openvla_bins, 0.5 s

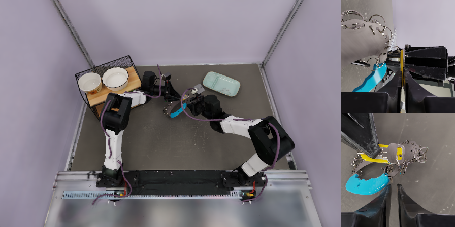R 100 -47 998, -56 -46 69, 81 -49 33, 10. L 52 -85 987, 99 6 12, 13 -50 -86, 4. Camera 960, -3 -49 -87

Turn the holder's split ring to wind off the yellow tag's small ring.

126 128 127 130 129 128 28 128 128 128 128 128 128 0
